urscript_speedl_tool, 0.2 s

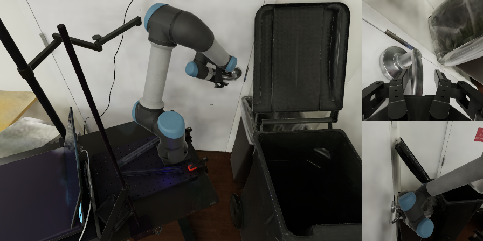R 274 904 1121, 77 53 35, -10 65 -75, 45. Camera 1014, 0 75 66, 100 0 0

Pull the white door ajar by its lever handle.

speedl(in_tool([0.008, 0.014, -0.008, 0.00, 0.00, 0.00]), a=5)
rq_move(120)
